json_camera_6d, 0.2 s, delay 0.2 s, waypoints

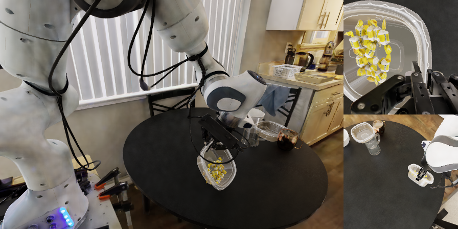R 146 137 745, -30 72 63, -70 -61 37, 9. Camera 583, 1 -91 -41
{"arm": {"position": [0.146, 0.137, 0.745], "rotation": [-0.653, 0.323, -0.685, -0.696, -0.614, 0.373], "gripper": 0.009}}

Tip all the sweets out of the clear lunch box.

{"arm": {"position": [0.141, 0.117, 0.738], "rotation": [-0.708, 0.321, -0.629, -0.480, -0.872, 0.096], "gripper": 0.009}}
